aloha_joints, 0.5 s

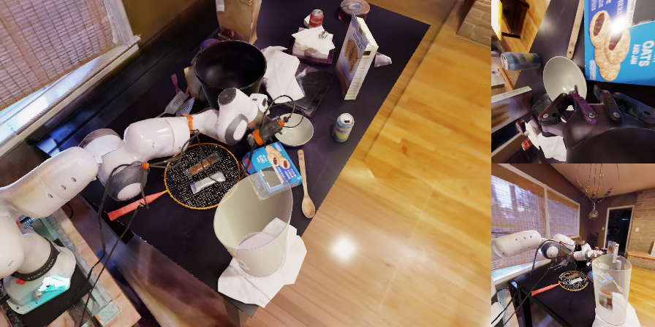R joints -10 74 3 -48 -27 152 -54, 898 -138 62, 49 -24 -84, -77 34 -55, 44. Camera 236 -654 1174, 37 38 -85, 72 -69 0
[-0.166, 1.292, 0.061, -0.831, -0.476, 2.647, -0.942, 0.50]

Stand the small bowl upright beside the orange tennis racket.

[-0.168, 1.347, 0.079, -0.745, -0.453, 2.623, -0.968, 0.06]
